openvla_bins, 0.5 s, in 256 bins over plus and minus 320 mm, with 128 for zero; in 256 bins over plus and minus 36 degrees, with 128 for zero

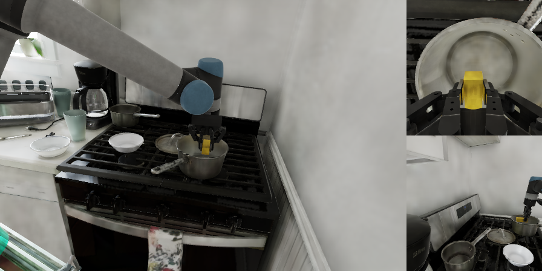R 10 38 788, -4 84 55, -100 -8 5, 25. Camera 498, 11 -90 -42

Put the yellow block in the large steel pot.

127 137 132 128 128 128 0
